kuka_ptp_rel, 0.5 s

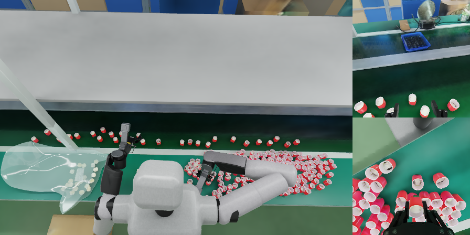R joints 100 66 -124 -135 -11 8 70, 230 -195 83, 0 0 -100, 48 88 0, 26. L joints 8 18 1 -127 -23 59 7, 471 226 151, 83 -10 -55, -14 -99 -2, 70. Camera -153 -34 1297, 55 0 -83, 2 -100 1

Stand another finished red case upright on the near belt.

R: PTP_REL {A1 -0.04, A2 -5.10, A3 2.26, A4 11.31, A5 3.63, A6 -6.97, A7 -1.10}
R: GRIP(17.3)
